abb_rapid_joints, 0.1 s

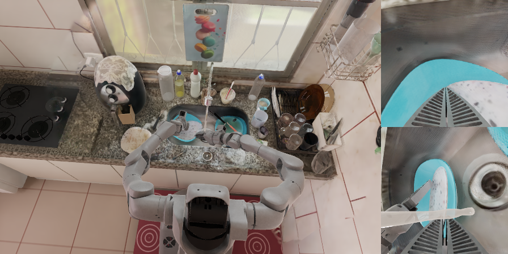R joints 4 -45 -90 -88 149 -10 -16, 560 46 79, 36 66 -66, -33 -57 -75, 5. L joints 11 29 53 -71 -69 42 26, 687 134 27, 58 -12 -81, -20 -98 1, 0. Camera -115 49 1420, 48 3 -88, 7 -100 1
T_ROB_R: MoveAbsJ [4.4,-44.9,-90.4,-88.4,149.2,-10.1,-15.6], vmax, fine, tool0;
T_ROB_R: g_MoveTo 5.2;
T_ROB_L: MoveAbsJ [10.6,28.7,53.2,-70.9,-69.1,41.6,26.5], vmax, fine, tool0;
T_ROB_L: g_MoveTo 0.0;

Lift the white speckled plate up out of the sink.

T_ROB_R: MoveAbsJ [4.1,-45.3,-90.4,-89.0,148.4,-9.6,-14.8], vmax, fine, tool0;
T_ROB_R: g_MoveTo 0.0;
T_ROB_L: MoveAbsJ [10.5,28.6,53.3,-70.6,-69.1,41.8,26.4], vmax, fine, tool0;
